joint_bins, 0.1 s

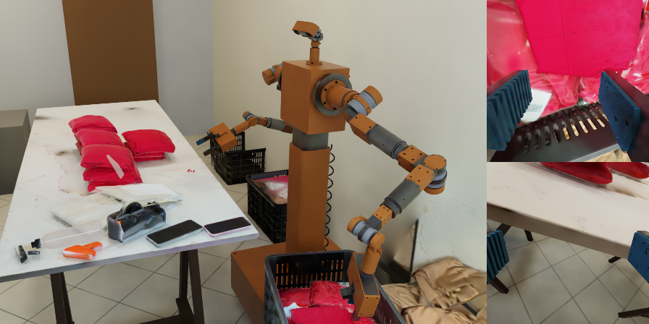R joints 70 -68 -81 -128 15 41 -6, 379 -397 11, 92 -1 -38, 10 -96 27, 88. L joints -54 -18 77 -80 -96 71 41, 240 762 -151, -3 -29 -96, -33 -90 28, 49. Camera 950 1736 739, -32 -88 -34, -94 35 0

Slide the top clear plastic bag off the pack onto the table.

128 128 128 128 128 128 128 255 120 126 135 124 129 131 126 145
